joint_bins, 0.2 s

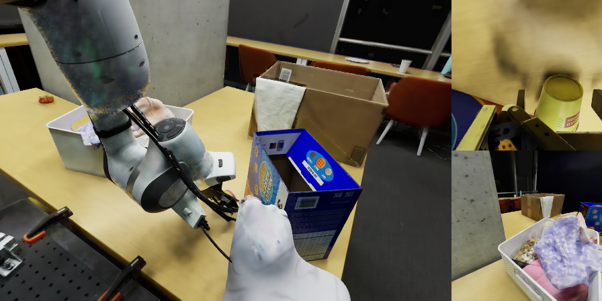R joints -15 44 -1 -123 -6 198 2, 630 -156 20, 48 -10 -87, 19 98 -1, 73. Camera 173 -424 544, 72 43 -54, 55 -83 7

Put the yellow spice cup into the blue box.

127 128 129 128 127 128 128 96
